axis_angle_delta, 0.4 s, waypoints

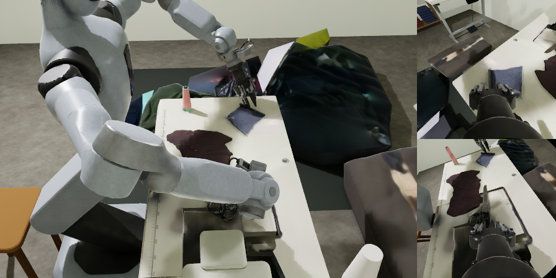R 420 -242 20, -3 53 -85, 96 -21 -17, 35. L 536 294 23, 39 -37 -84, -69 -72 -1, 38. Camera 305 -954 894, 3 77 -64, 100 -4 0

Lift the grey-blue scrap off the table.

right position: -0.1 0.7 -1.1; rotation: 0.29 0.90 0.31 0.1; gripper: 3.5
left position: 0.0 -0.1 -1.0; rotation: 0.39 0.90 -0.20 0.1; gripper: 3.6
